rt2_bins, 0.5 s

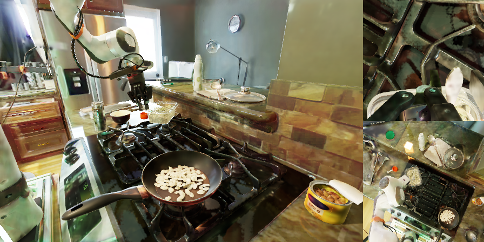R 478 221 147, 7 -29 -96, -48 83 -28, 33. Camera 197 -540 373, 50 79 -35, 84 -54 -1

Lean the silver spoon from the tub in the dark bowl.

0 128 128 128 128 128 128 255
